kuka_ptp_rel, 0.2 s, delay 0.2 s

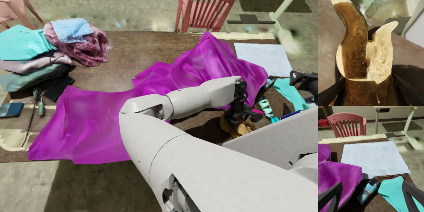R joints 30 -7 -20 131 -17 -35 -3, 430 -401 217, 91 -20 -37, -22 -98 1, 89. L joints 39 25 -81 -101 -7 6 78, 254 -119 65, -57 -30 -77, -47 88 0, 67. Camera 72 324 752, 40 -8 -91, -8 -100 5

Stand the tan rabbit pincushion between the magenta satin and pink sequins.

L: PTP_REL {A1 0.09, A2 -0.08, A3 -0.06, A4 0.17, A5 -0.07, A6 -0.12, A7 0.09}
L: GRIP(61.2)
